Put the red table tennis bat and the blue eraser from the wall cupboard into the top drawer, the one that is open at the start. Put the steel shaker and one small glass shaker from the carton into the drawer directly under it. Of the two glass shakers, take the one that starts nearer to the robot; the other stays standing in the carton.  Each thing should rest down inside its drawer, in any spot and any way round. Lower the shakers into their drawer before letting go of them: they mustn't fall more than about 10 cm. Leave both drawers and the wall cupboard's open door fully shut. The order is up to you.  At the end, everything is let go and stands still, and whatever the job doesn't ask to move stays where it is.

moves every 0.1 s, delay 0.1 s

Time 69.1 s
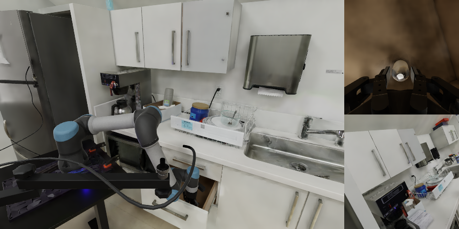C521 R529748464497600499559501419049

R500499500500500500505
hold
hold
hold
hold
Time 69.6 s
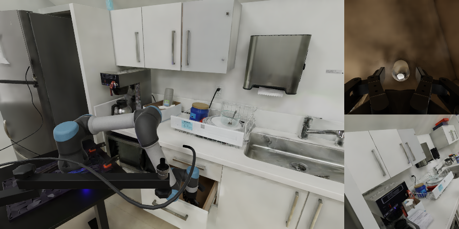C521 R529748464497600499559501419054

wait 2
R500486500
R500472500
R500451500
R500441500
R499430499503504500486
R498427498506508500486
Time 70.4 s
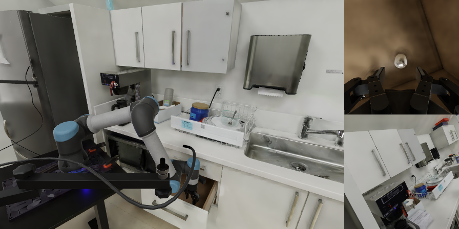C521 R530726464497600500559502419053

R496427494512515501487
R495429490516519501500
R496444481519522502500
R497457475519523501500
R498475467519523502500
